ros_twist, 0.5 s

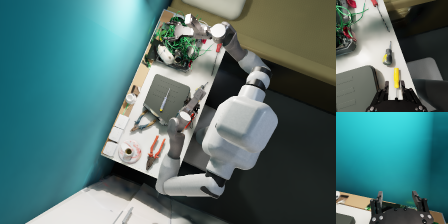R 470 -342 252, 93 25 -28, 26 -96 3, 70. L 192 -108 88, -13 -60 -79, -98 21 1, 27. Camera 233 152 1397, 5 -11 -99, -90 -43 0

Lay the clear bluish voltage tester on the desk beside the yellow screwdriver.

right_twist: {linear: {x: 0.000, y: 0.000, z: 0.000}, angular: {x: 0.00, y: 0.00, z: 0.00}}
right_gripper: {position: 0.070}
left_twist: {linear: {x: 0.190, y: 0.154, z: 0.036}, angular: {x: -0.03, y: -0.01, z: 0.43}}
left_gripper: {position: 0.027}
